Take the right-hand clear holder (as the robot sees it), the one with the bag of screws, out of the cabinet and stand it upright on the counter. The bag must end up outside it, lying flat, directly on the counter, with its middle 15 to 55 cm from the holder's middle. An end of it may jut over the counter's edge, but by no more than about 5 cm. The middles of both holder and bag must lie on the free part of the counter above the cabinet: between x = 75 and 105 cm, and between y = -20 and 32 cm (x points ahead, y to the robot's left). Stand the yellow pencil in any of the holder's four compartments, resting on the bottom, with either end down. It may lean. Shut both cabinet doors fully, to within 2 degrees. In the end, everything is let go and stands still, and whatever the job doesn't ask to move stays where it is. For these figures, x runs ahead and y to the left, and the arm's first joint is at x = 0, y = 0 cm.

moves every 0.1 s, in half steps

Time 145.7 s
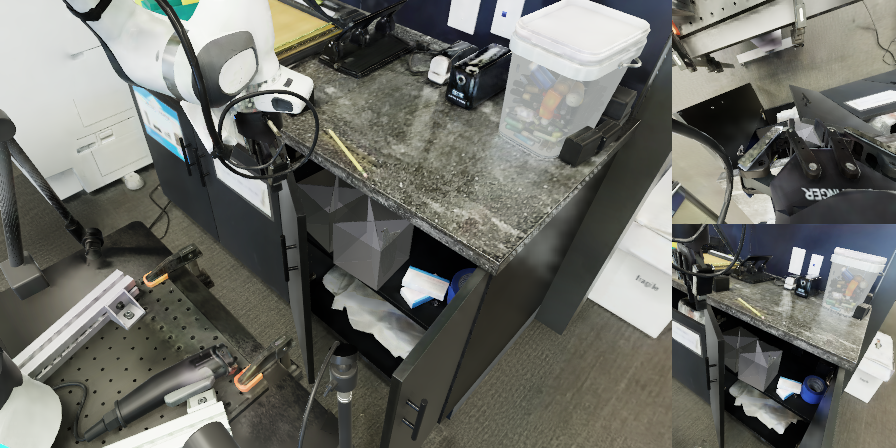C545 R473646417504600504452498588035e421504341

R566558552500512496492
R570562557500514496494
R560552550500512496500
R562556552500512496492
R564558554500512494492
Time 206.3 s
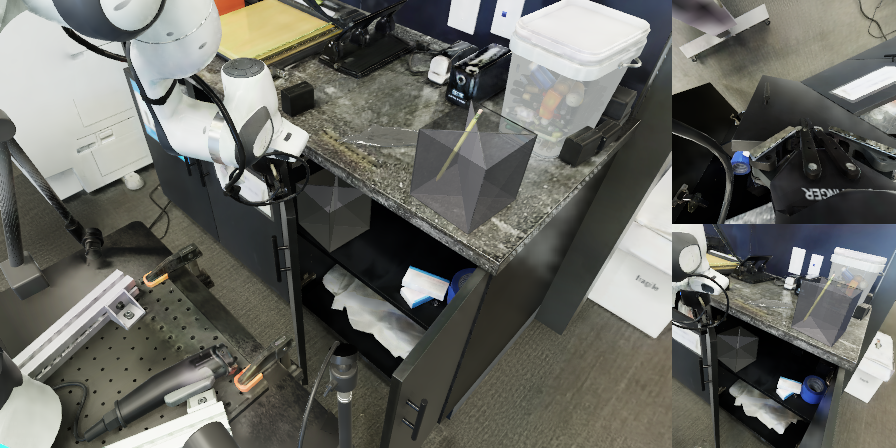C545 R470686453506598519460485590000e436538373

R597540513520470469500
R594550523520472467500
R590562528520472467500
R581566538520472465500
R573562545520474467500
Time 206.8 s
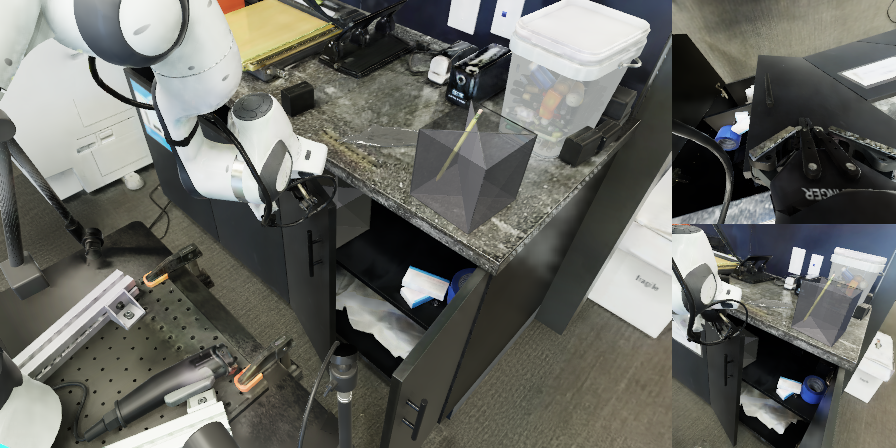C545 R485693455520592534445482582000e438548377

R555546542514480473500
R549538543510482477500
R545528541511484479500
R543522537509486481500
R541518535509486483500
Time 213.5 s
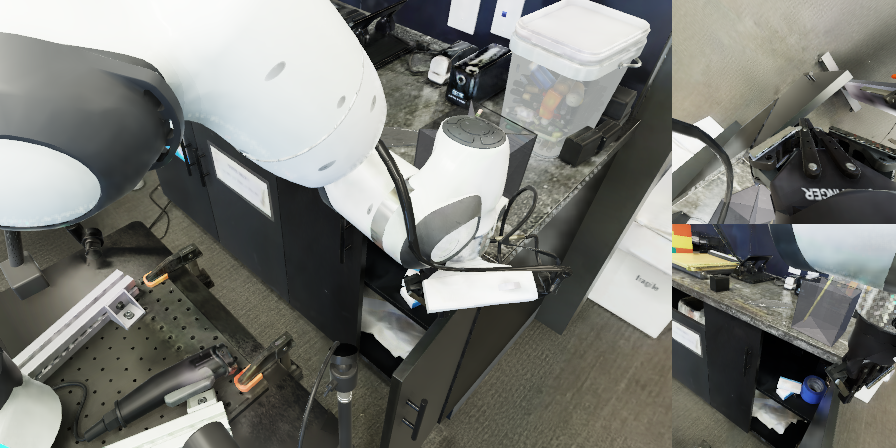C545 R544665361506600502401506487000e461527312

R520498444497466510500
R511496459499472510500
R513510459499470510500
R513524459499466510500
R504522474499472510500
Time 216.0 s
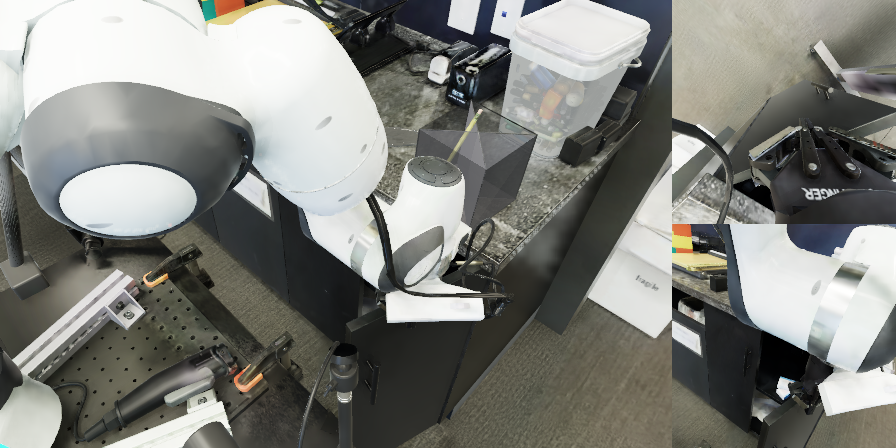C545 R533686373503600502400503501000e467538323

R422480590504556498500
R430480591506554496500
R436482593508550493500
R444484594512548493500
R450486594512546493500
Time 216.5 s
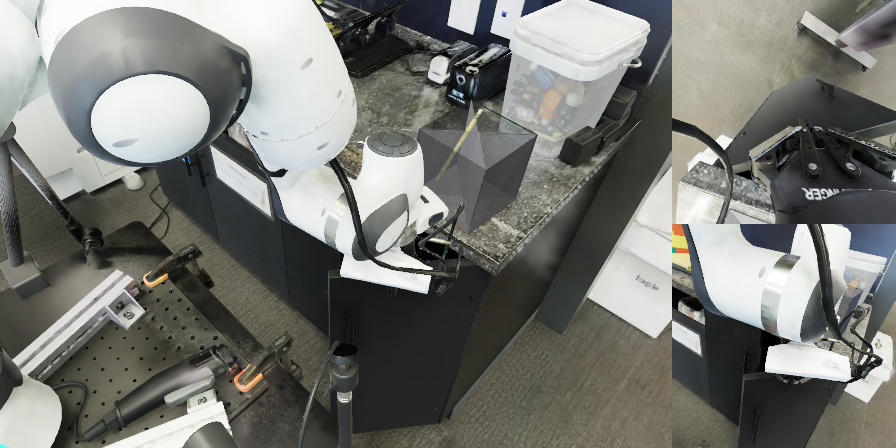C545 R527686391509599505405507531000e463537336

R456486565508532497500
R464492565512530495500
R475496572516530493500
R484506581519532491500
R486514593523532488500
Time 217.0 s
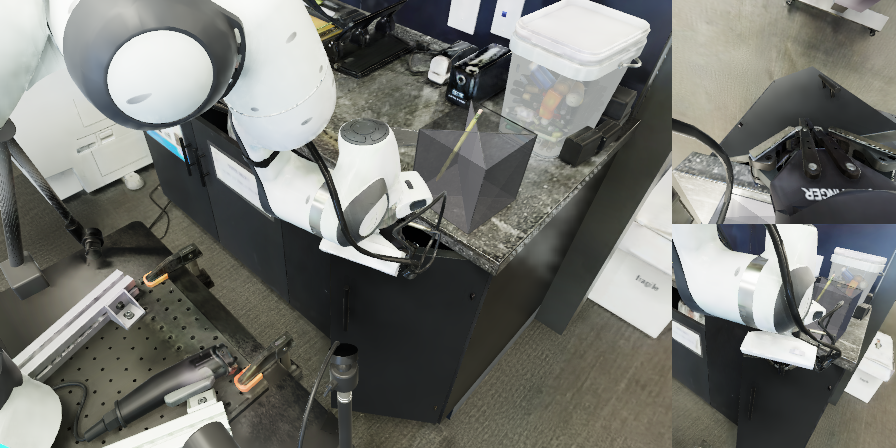C545 R526686404517598512413509549000e460539346

R495526599525530486500
R505536602529530484500
R501532574521522490500
R502546564521520490500
R512548559523520490500
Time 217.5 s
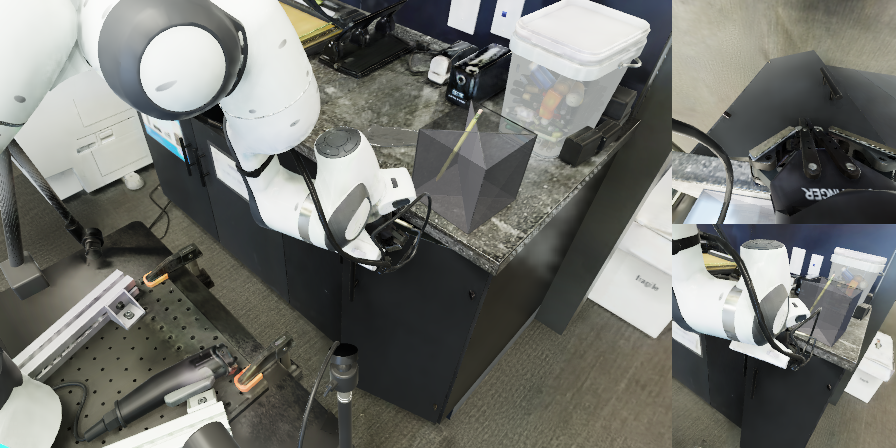C545 R527691419529593524421509561000e457548358

R522554557527522486500
R524556558529522486500
R515546547521516490500
R515542545520514493500
R519532539518514493500
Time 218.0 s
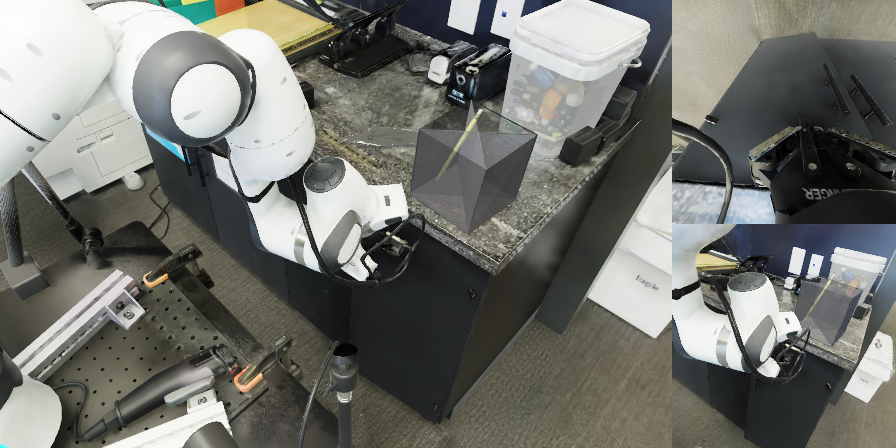C545 R531700427538586533427506568000e456562365

R520524533516514493500
R518518531514512495500
R514514527512512499500
R514510523510510499500
R509506515508510501500
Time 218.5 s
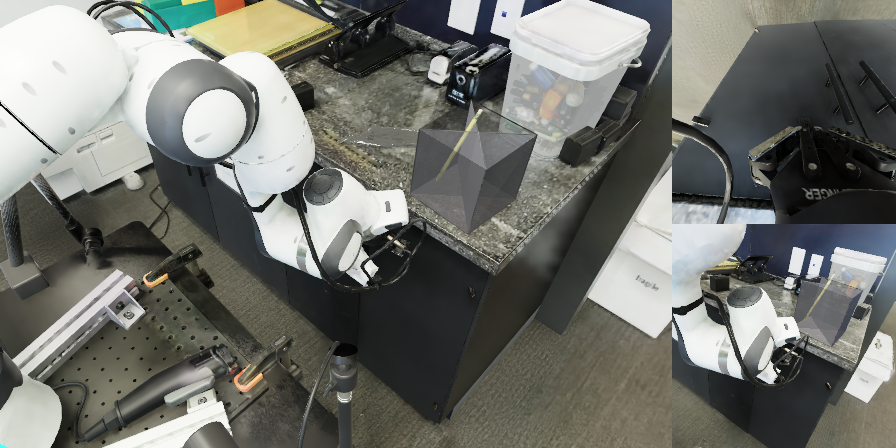C545 R535703432543582537430504571000e456570368

R507506516508510501500
R507506516508510501500
R507506516508510501500
R505506514506510504500
R505502516506510502500
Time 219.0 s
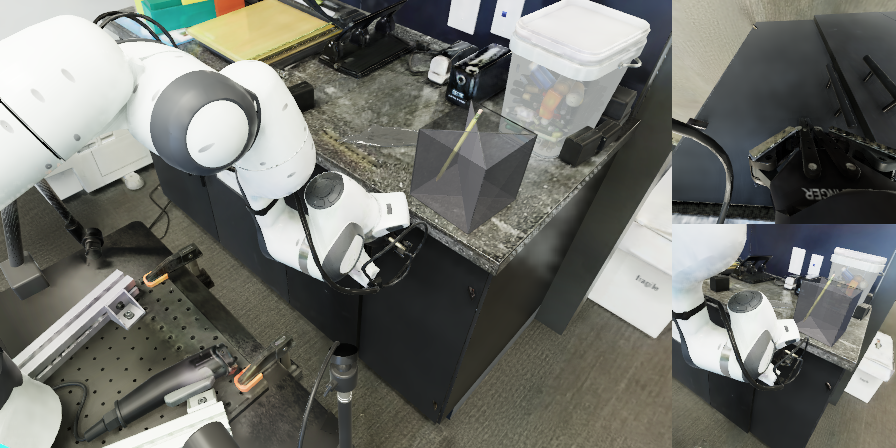C545 R536704433544581538431503572000e456573368

R505498516506508502500
R505496516506508502500
R507494516506508502500
R507492516506508502500
R507492516506506502500
R507492516506506502500
R507492516506506502500
R507492516506506502500
R507492516506506502500
R483464489499510510500
R459438463493512521500
R440416442488512527514
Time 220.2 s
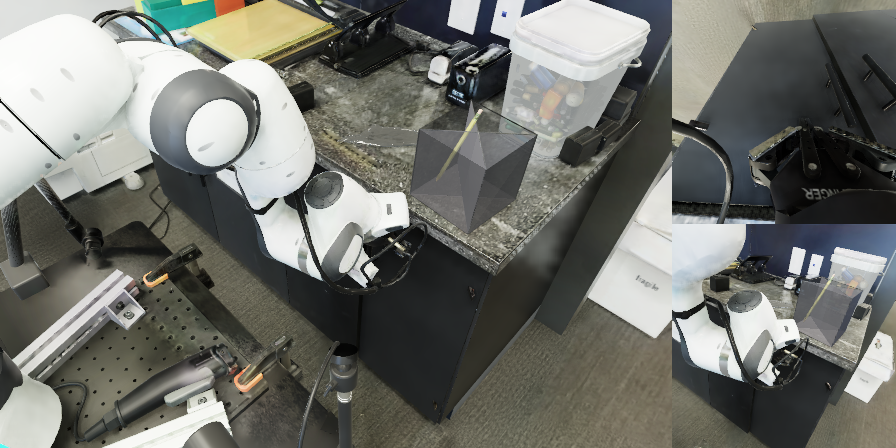C545 R536703433544582537432502574002e455570367

R420400423482512533508
R410398422480510533524
R404402425480506533515
R403410431482504531535
R403416435484502529526
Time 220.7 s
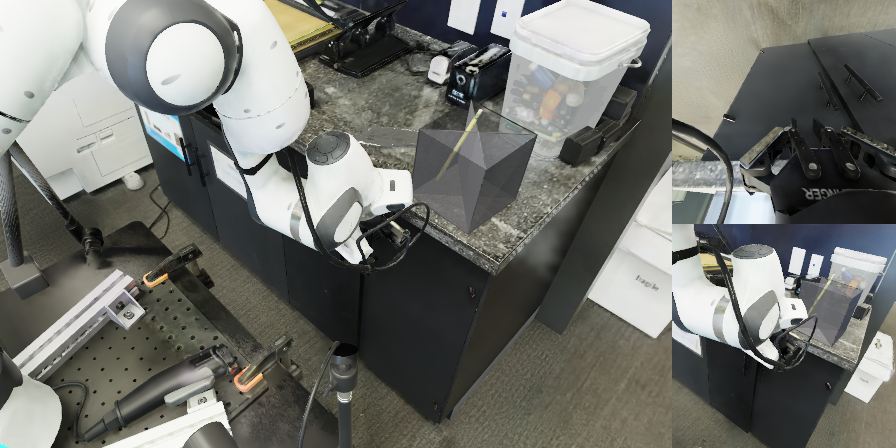C545 R530688424535589528436501577034e454549362

R407418434484500527536
R409418436484498527527
R411416436482498525537
R411414436482496525528
R422434447485496521519
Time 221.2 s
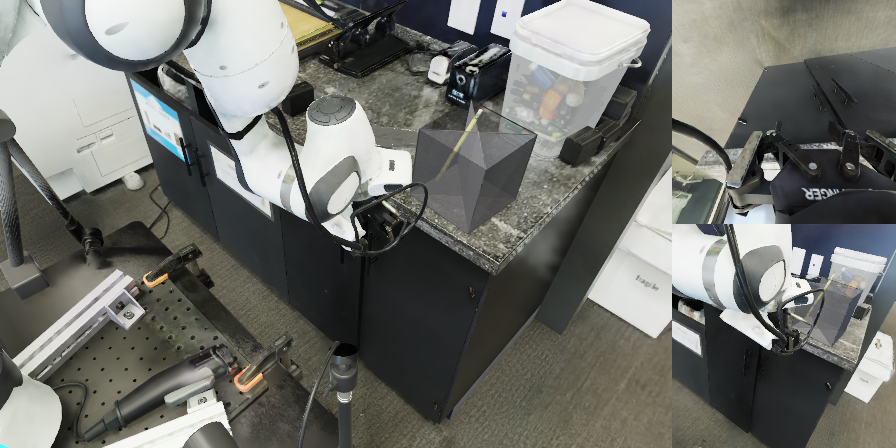C545 R523676417526594521437500578079e451534355

R433454461491496517511
R442474468493496513500
R448488474495496510500
R452494479495496508500
R455492481495496508500
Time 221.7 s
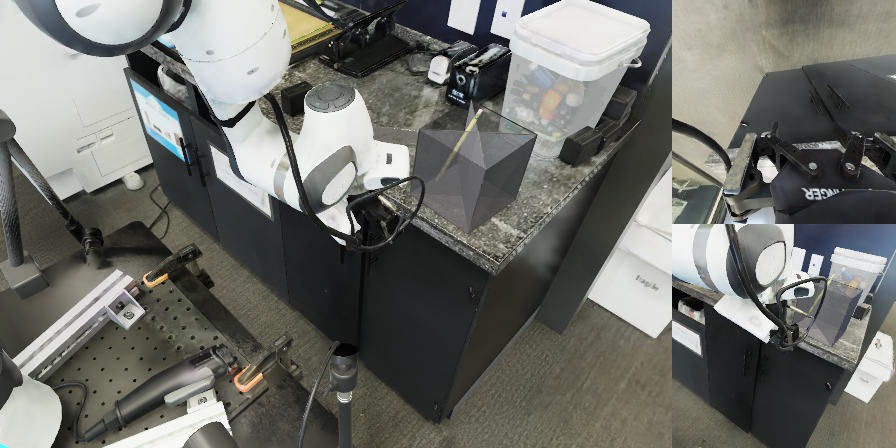C545 R519672414522596520436499577085e450528351

R463490483494498506500
R473488486
R485490491
R494496494
hold
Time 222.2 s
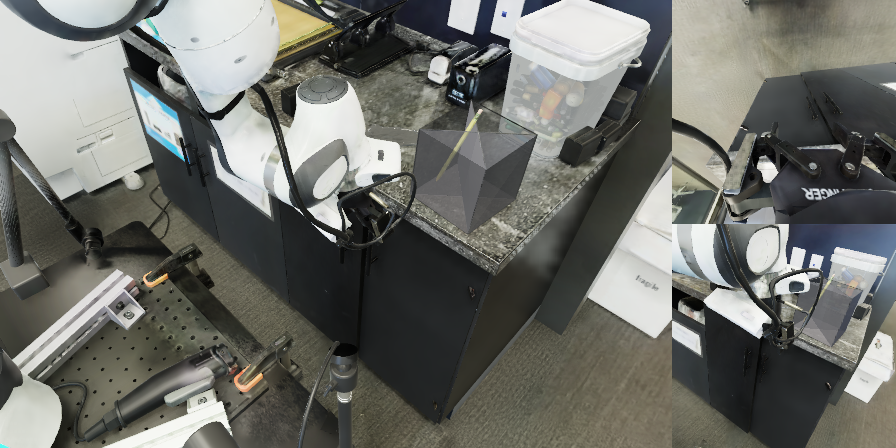C545 R515670412520596518436499576085e448525350

R504506502
R506506504
R506506506
R506506506
R506506506
R506506506
R506506506
R506506506
R506504506
R504504504
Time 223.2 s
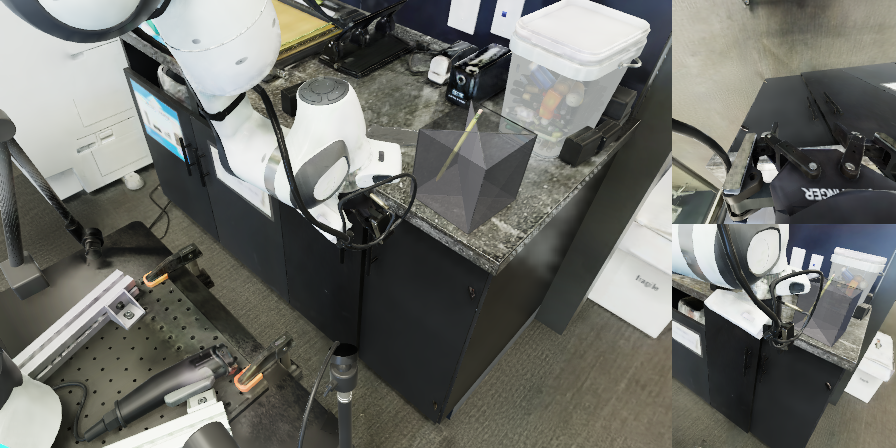C545 R515671412520597517436499577085e448525350

R502502504
hold
hold
hold
hold
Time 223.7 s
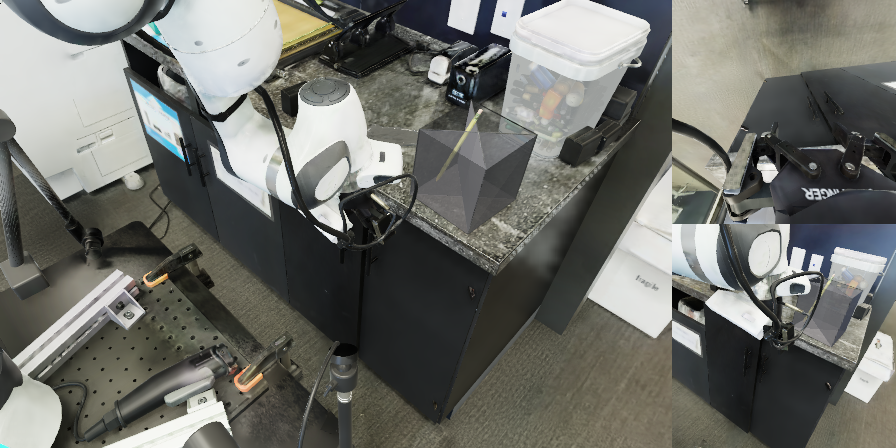C545 R515671413520596518436499577085e448526350

hold
hold
hold
hold
hold
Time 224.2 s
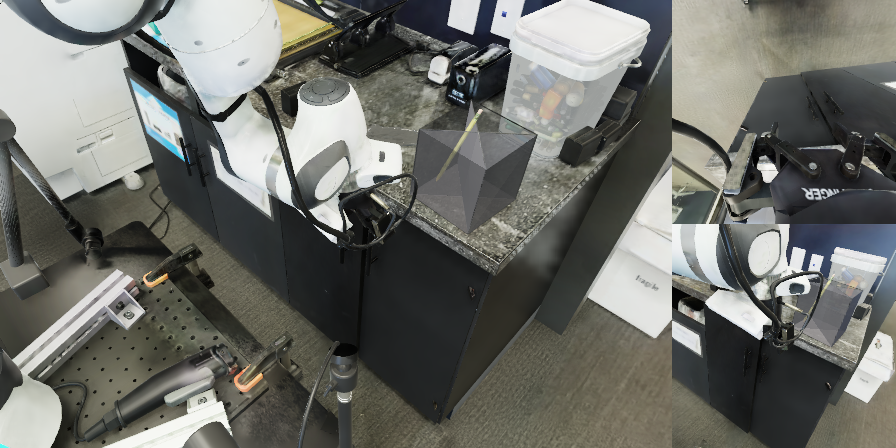C545 R515671413520596518436499577085e448526350

hold
hold
hold
hold
hold
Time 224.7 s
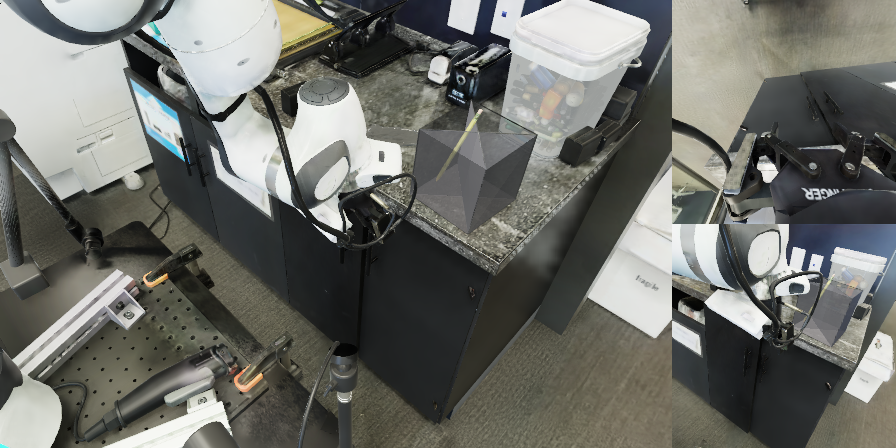C545 R515671413520596518436499577085e448526350

done
